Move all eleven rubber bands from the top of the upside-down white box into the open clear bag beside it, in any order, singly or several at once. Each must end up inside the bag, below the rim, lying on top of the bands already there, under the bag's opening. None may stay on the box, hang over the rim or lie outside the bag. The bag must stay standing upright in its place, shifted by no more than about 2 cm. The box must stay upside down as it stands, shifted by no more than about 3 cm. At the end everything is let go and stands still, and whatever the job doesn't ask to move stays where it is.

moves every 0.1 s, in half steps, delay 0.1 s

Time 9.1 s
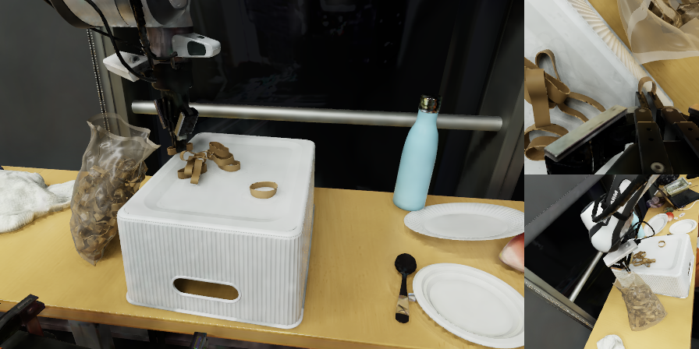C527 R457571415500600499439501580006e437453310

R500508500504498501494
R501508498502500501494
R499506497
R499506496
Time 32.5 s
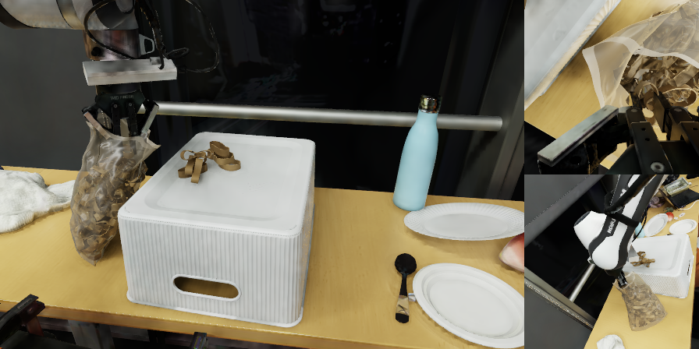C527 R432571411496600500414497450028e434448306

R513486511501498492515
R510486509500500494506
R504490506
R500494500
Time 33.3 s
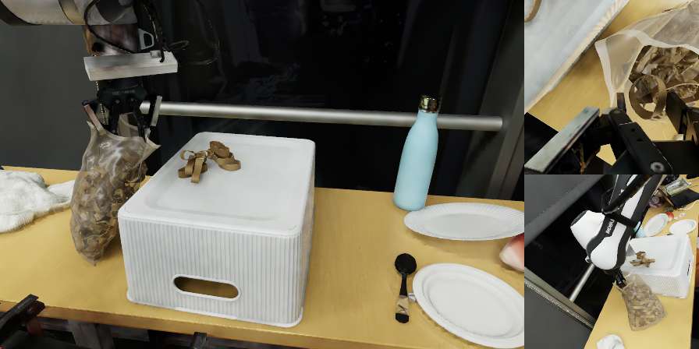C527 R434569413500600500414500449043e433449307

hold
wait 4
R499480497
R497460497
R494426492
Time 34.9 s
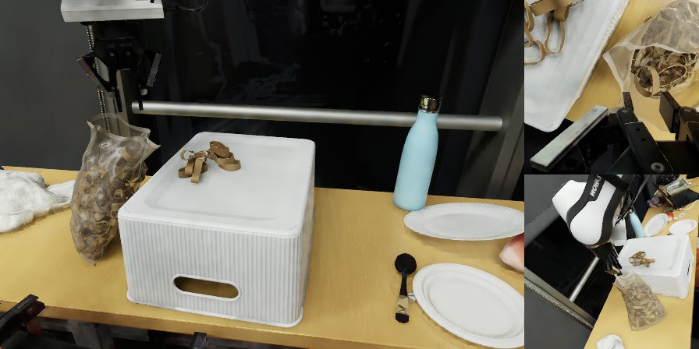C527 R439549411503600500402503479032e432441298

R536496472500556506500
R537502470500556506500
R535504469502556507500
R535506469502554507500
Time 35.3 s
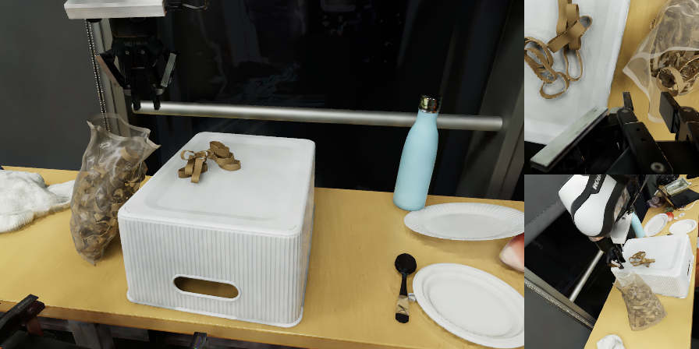C527 R447549409503600499400503506032e433440298

R535506469502554507500
R535506471504554506500
R536506472504556506500
R536508474504556506500
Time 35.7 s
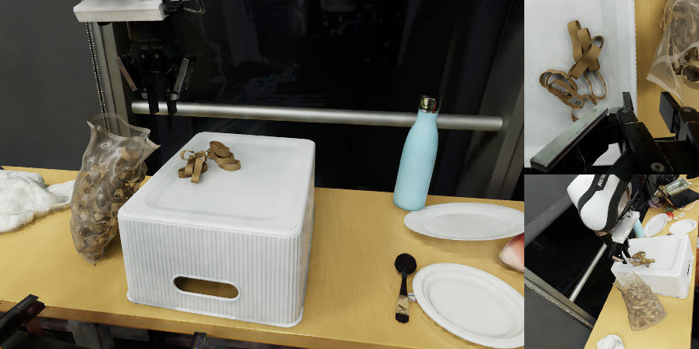C527 R455550406503600497406504533032e434440297

R536508474506556506500
R535510476506556506500
R535510476506556506500
R531510476507552504500
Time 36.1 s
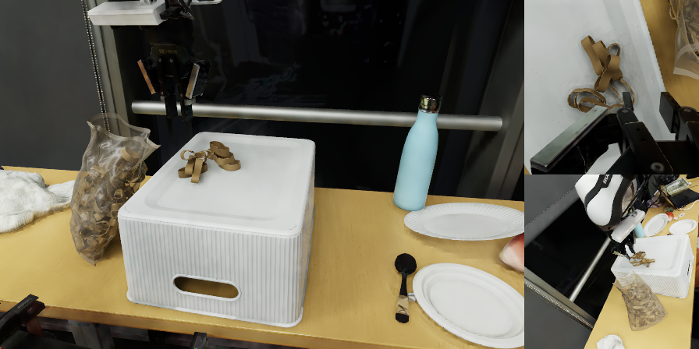C527 R463551403503600497419504558032e435440297

R526510479507546504500
R519508481509538505500
R507506485508526507500
R502504486506522506500
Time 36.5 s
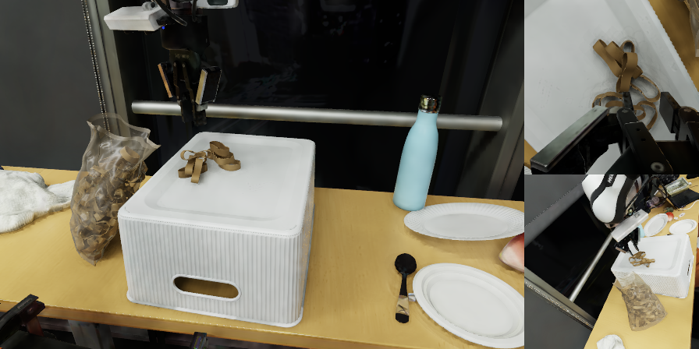C527 R468552401503600497432504573032e436440296

R502504488506522506500
R504504487506522506500
R506506487506522506500
R506506487506522506500
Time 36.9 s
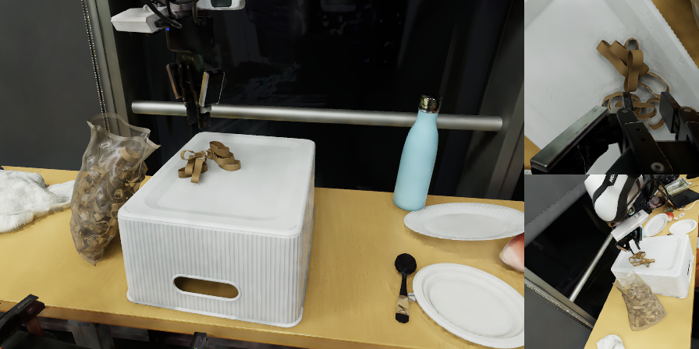C527 R470553400503600497439504579032e436440296

R504506489506518506500
R499504491507512504500
R494504494509508505500
R489504494508506507500
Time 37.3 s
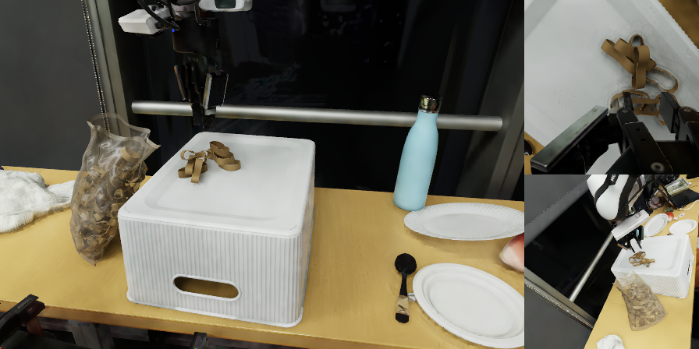C527 R472553399503600497445504583032e436440296

R489502494506504506500
R489502494506504506500
R489500494506502506500
R492500493505502504500
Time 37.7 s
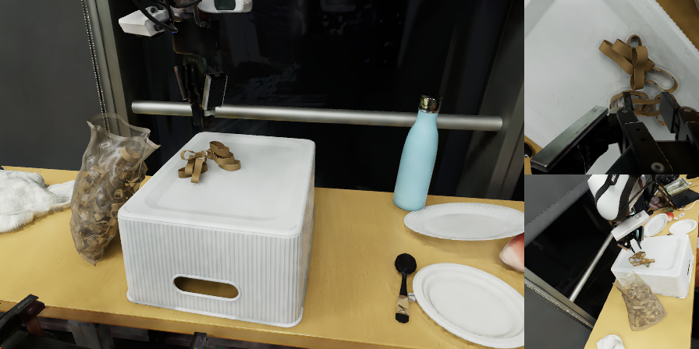C527 R471553399501600498446502584032e436440296

R494500494
R497498495
hold
hold
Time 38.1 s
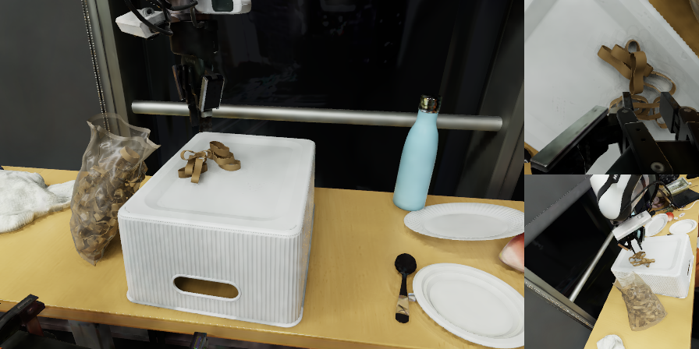C527 R471553398500600500447501585032e436439294

hold
R501502503
R501502503
R501502503
R501502503
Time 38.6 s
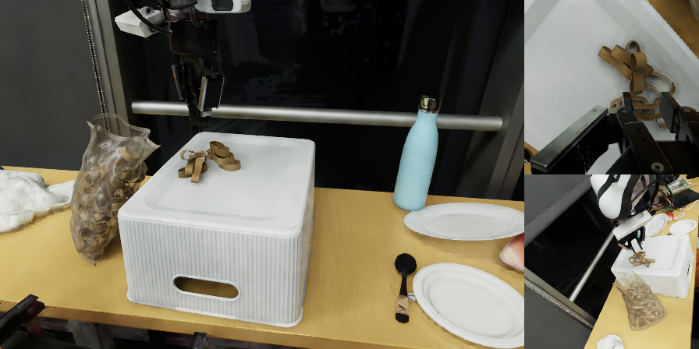C527 R471553398500600500446501584032e436438294

R501502503
R501502503
R501526503
R503544503
R503558503
R501556503499498502500
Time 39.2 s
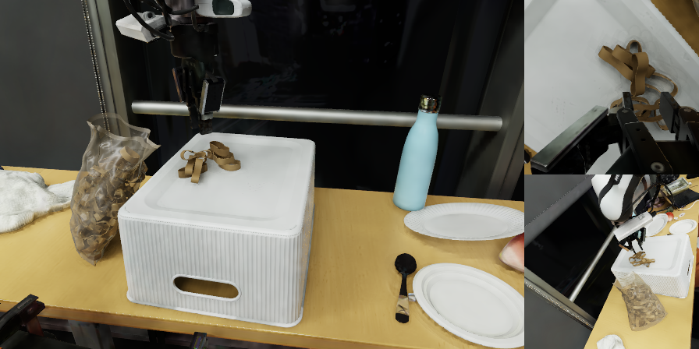C527 R471556398501600500446501584032e436439295

R501550503
R501540504
R501532504
R498528506
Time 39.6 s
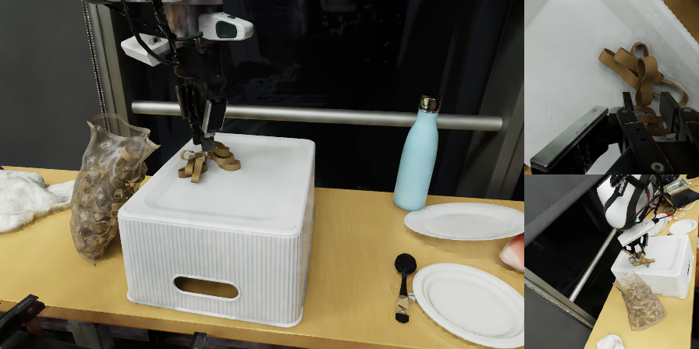C527 R471563398500600499445501584032e437441298

R496524505
R496524505
R497524503
R497524503
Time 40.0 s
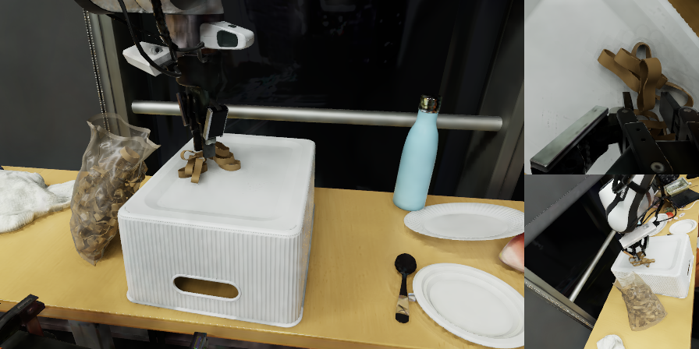C527 R472566398500600499445501584032e437442299

R497518503500500500468
R496512505500500500468
R496508505500500500471
R496506505500500500481
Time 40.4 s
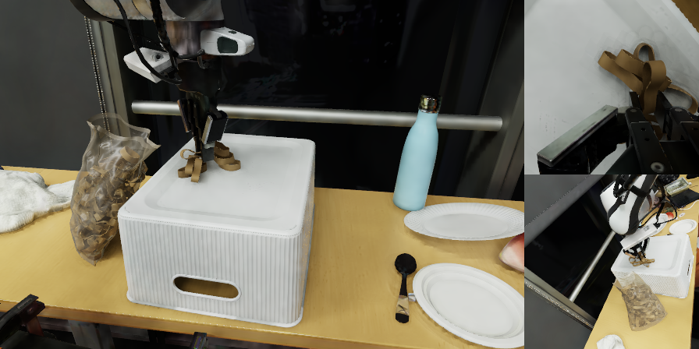C527 R472567397500600499445501584011e438443300

R496506505500500500490
R496506505
R496506505
R496506505
R497504503
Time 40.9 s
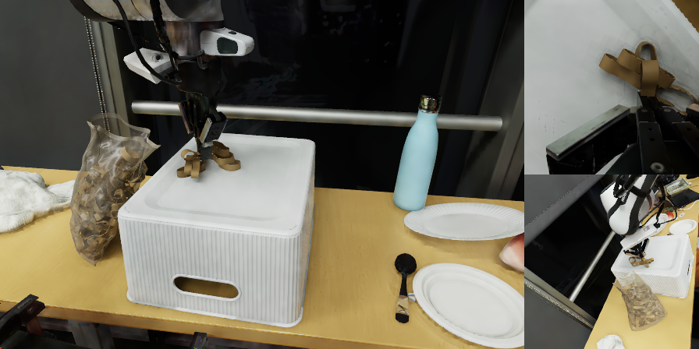C527 R471568398500600500445500584004e438443300

R497504503
hold
hold
hold
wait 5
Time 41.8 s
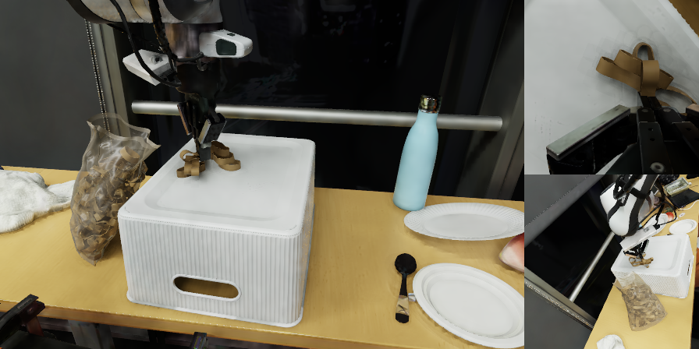C527 R471568398500600500445500584003e438443300

hold
R501484498
R501470498
R499442497
R497414495
R491404495500484500497
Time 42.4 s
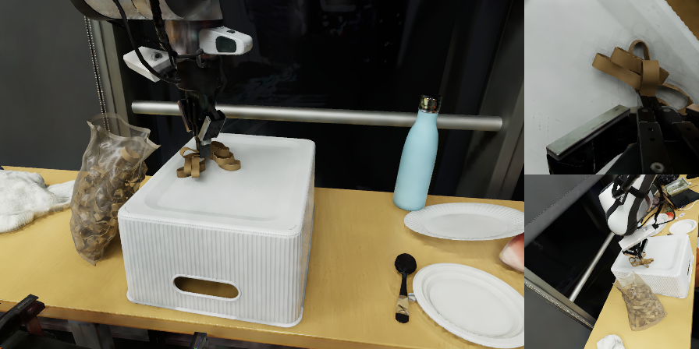C527 R471565400500600500445500584003e437443299

R485406495500468500497
R474420496498452499497
R470436496498444499497
R466452500497442497497
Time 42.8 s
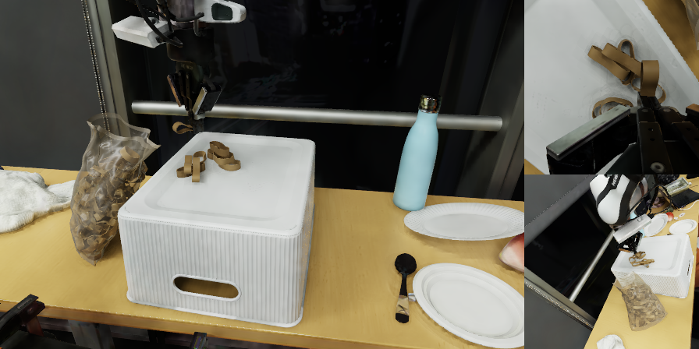C527 R466554402498600501432498574003e436440296

R463464503497440497497
R463472505497440497497
R460476506497438497497
R461478509497438495497
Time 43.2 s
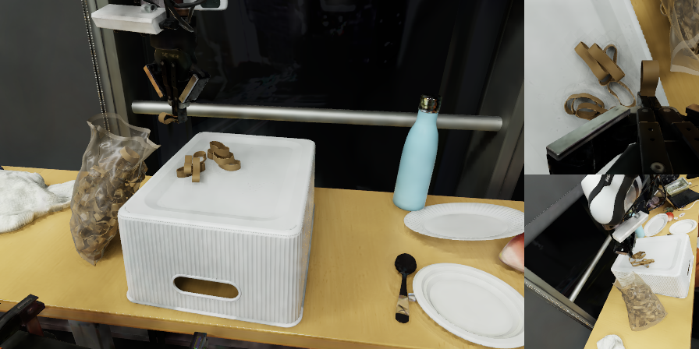C527 R459552404498600501415498552003e435439296

R463482509497438495497
R463484511497440495497
R464486514497440495497
R463488515497440495497
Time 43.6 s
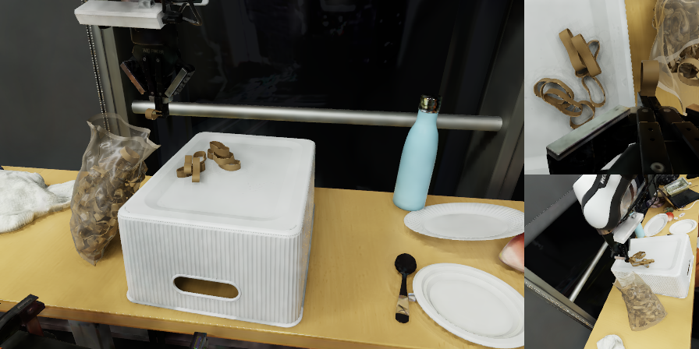C527 R451550407498600501404498527003e434440296

R463488517497438495497
R462490519497438495497
R462490521499438496497
R462492521499438496497
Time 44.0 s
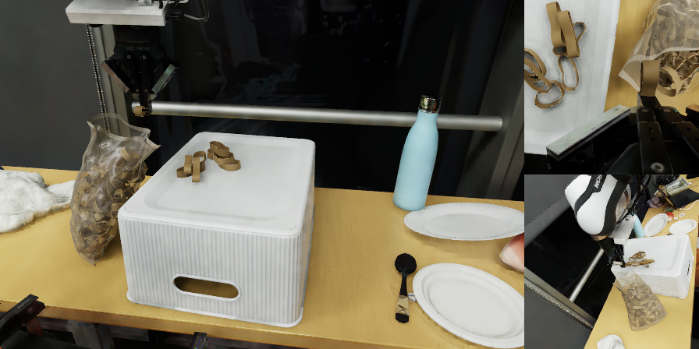C527 R443550410498600501400498499003e433441298

R462492521497438495497
R464498520497438495497
R463504522498438493497
R470516520498438493497
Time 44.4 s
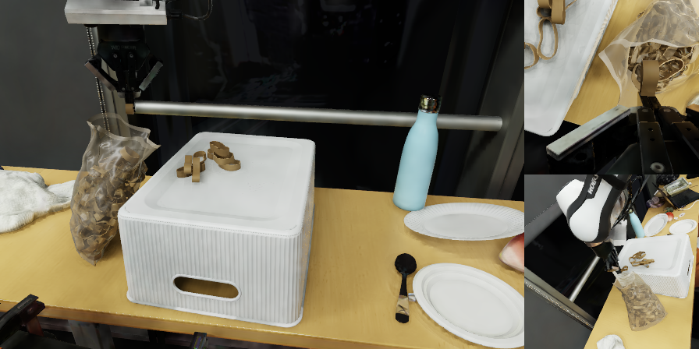C527 R435550413497600501404498471003e432442300

R476528515498438493497
R490546511499454496497
R501556511499470496497
R509556511502484494497
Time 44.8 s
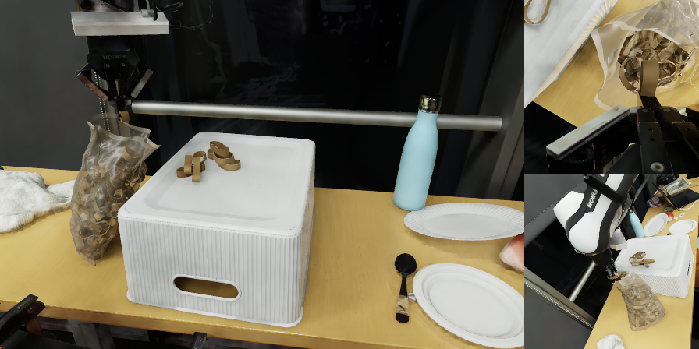C527 R431557414497600498413497451003e433445303

R511544512504488495497
R513534513504490495497
R513526513504492495497
R515520511504492493497
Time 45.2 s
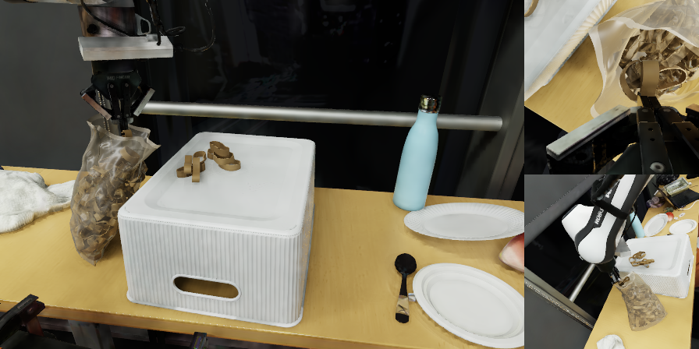C527 R431564414497600498414496449003e433448306

R517516512504492493497
R517514512504492493497
R518508510504492493497
R518508510504492493497
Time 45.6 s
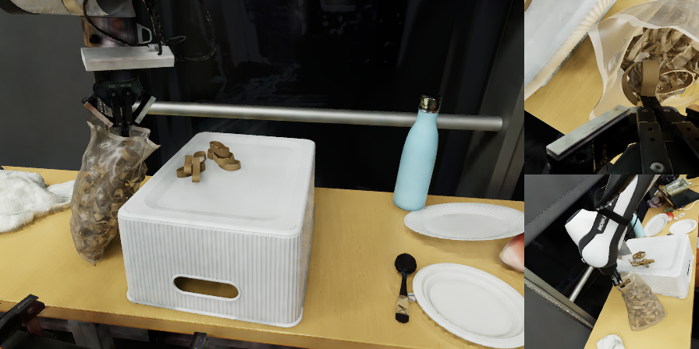C527 R431568415497600498414497449003e434450308

R520508511504494493497
R520508511502494492497
R520506511502494492522
R518502510502494492522
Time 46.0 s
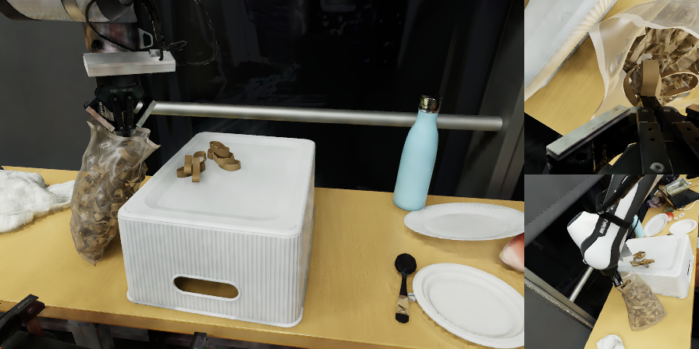C527 R431570415497600498414497449005e434450308

R516498509504494493521
R515496507504492495511
R515496507504492495500
R515494507504492495500
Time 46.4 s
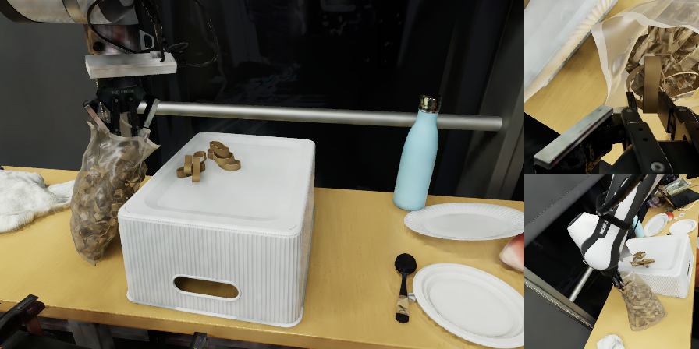C527 R432570415497600499414497448026e434451309

R513496506502494494500
R510496503502496494500
R504496501
R498496499
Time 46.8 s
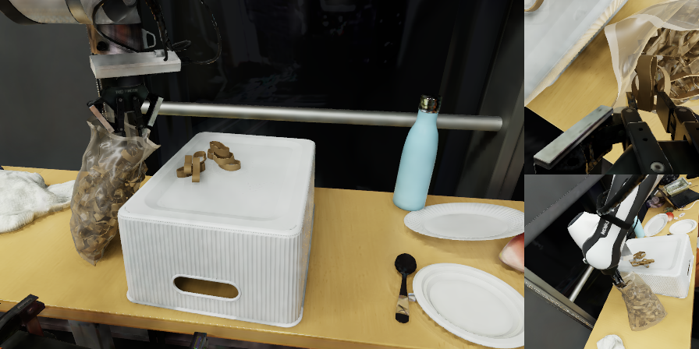C527 R434570416500600500415499447026e434451309

R496496499
R499496497
R501496498
R501496496
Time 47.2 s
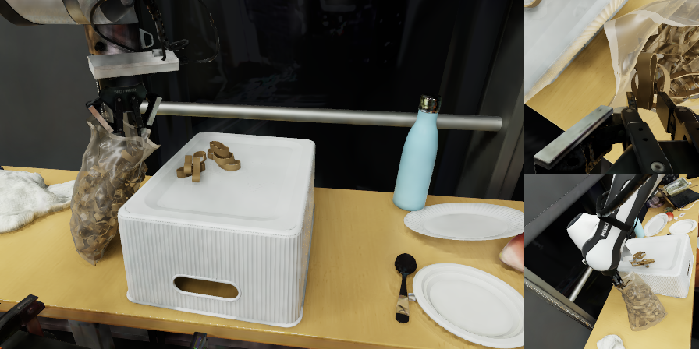C527 R433570416500600500416500446026e433451309

R501496496
R501496498
R499498496
R499500496
R499500496
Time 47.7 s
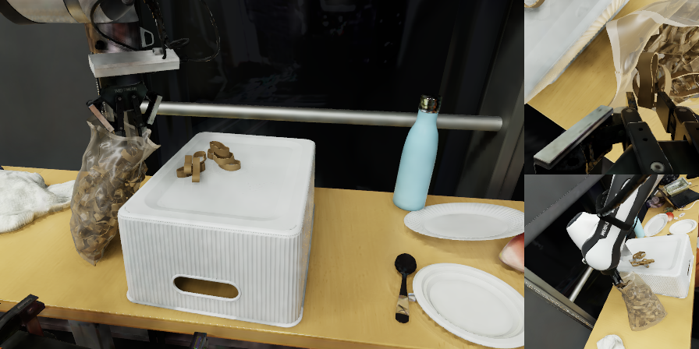C527 R433569416500600500416500446026e433450308

R499500496
R499500496
R499500496
R499500496
R499500496
R499500496
R498482493
R497462489
R495428484
R493402477
R514390469497494501527
R535390463499488504527
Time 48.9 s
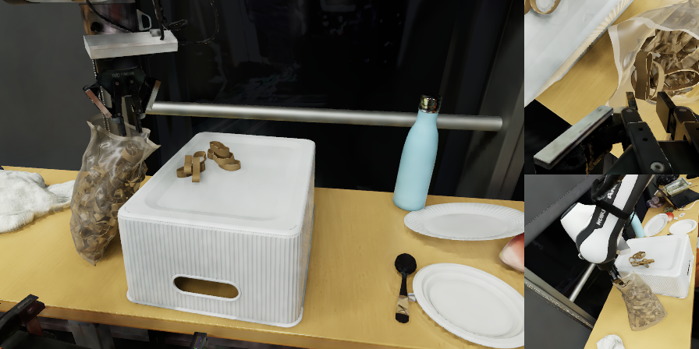C527 R434558415502600501416502446028e433446304

R562428465498484506525
R579466469498484508515
R582500474497484510506
R579518475497484510500
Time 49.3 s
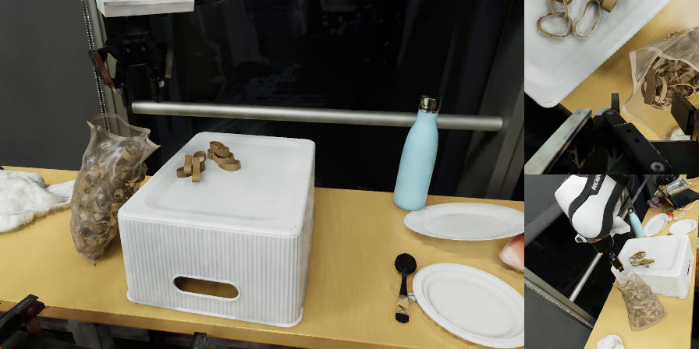C527 R447548411504600501420503440053e434441298

R576524478497484510500
R573522484499484508500
R575524484501484509500
R574526486501484509500
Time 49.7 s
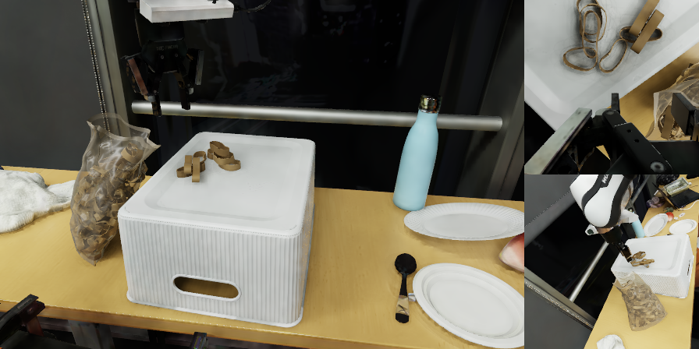C527 R460550406503600498425501434053e439441297

R571526489504484508500
R549522497504488508500
R539522502506490508500
R532522506506492508500
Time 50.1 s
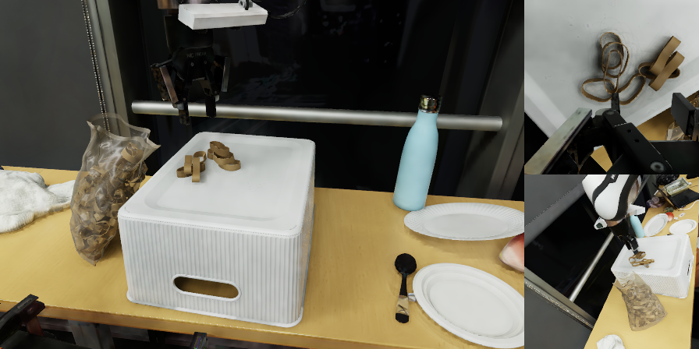C527 R471552402503600497429500430053e442441296

R529522507506492508500
R527520507504492508500
R522520509504494508500
R519518512506494508500
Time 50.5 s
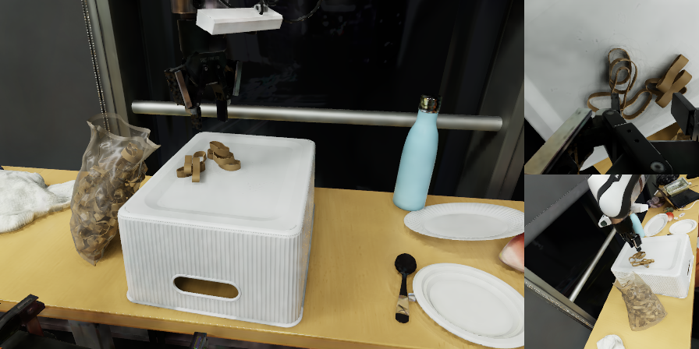C527 R476553400503600497431500428053e443441295

R517516514506494508500
R515516513506496506500
R515516513506496506500
R513516513506496506500
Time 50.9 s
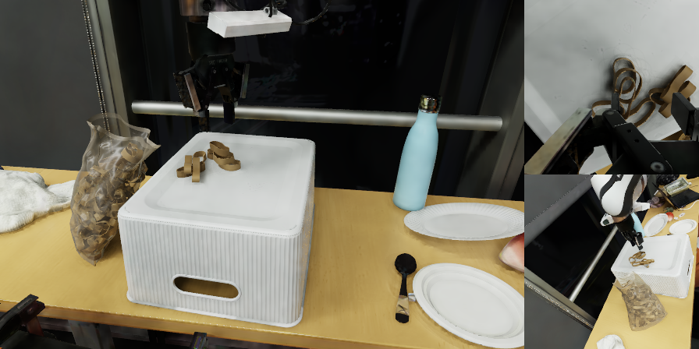C527 R478554399503600497432500427053e444441295

R508514515504496508500
R503514516504498508500
R500512519504498508500
R498512518506498508500
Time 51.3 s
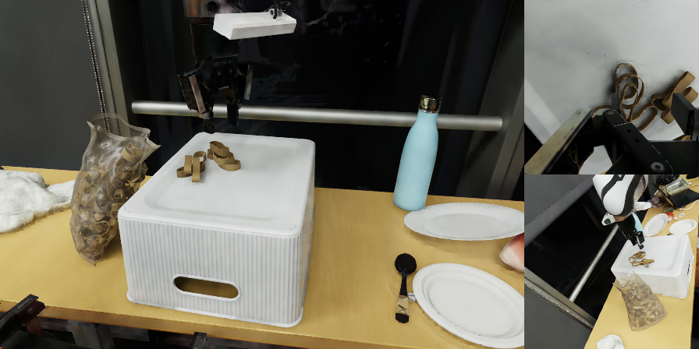C527 R480555399503600497433500426053e445441295

R498512518506498506500
R498512518506498506500
R501510517504500506500
R500508513
